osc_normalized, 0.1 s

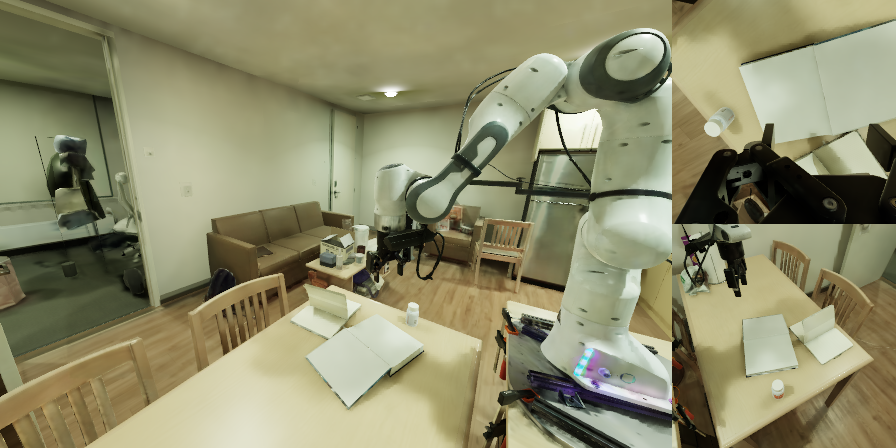R 472 88 334, -1 -12 -99, 55 83 -10, 82. Camera 225 756 679, 54 -80 -24, -83 -56 2

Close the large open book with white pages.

[0.086, -0.004, -0.134, -0.004, 0.040, -0.175, -0.84]
